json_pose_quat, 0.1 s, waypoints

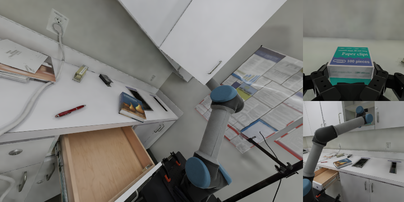R 836 -205 593, 96 7 -29, 7 -100 0, 74. Camera 238 690 356, 46 -84 -29, -59 -54 60
{"arm": {"position": [0.836, -0.205, 0.593], "rotation": [0.024, -0.801, -0.029, -0.597], "gripper": 0.074}}

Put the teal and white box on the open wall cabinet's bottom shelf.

{"arm": {"position": [0.838, -0.204, 0.589], "rotation": [0.025, -0.802, -0.030, -0.596], "gripper": 0.085}}
